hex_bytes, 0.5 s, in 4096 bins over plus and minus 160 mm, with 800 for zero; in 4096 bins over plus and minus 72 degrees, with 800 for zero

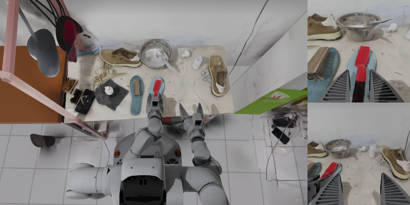R 218 1111 326, -2 50 87, 100 0 2, 99. L 25 1259 434, 2 61 79, 100 0 -3, 52. Camera 1302, 1 96 29, 100 -1 0

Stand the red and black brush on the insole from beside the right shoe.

8008008008008008002B28BC7E874180080080085A
